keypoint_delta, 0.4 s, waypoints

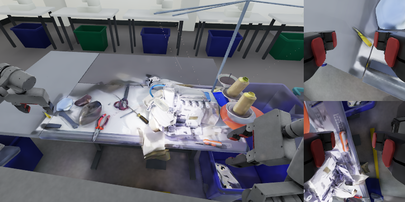R 393 666 333, -14 95 27, -33 21 -92, 106. L -716 699 612, -35 87 33, 93 32 15, 106. Base. Head 8 45. Camera 774, 0 71 71, 100 -1 0

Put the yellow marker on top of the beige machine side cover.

R500500500500500500500500500 L510515491459464565502512445 B500500500 E500500
